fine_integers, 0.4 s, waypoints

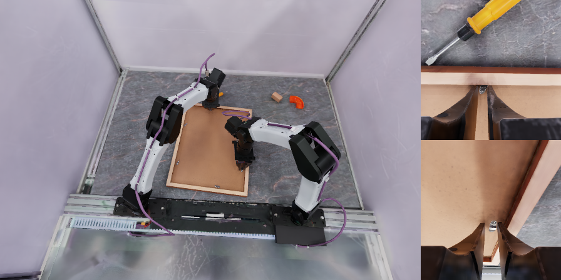R 197 -90 24, -2 -1 -100, 7 -100 1, 15. L 499 57 29, 48 -4 -88, -3 -100 3, 10. Camera -166 33 910, 48 2 -88, 6 -100 1
19734,-8999,2370,31307,1119,-252,1500,49934,5718,2934,30097,-396,7747,1018

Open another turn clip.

19708,-9324,2369,31122,1370,-254,1403,48633,7438,2732,30724,-3,6903,0
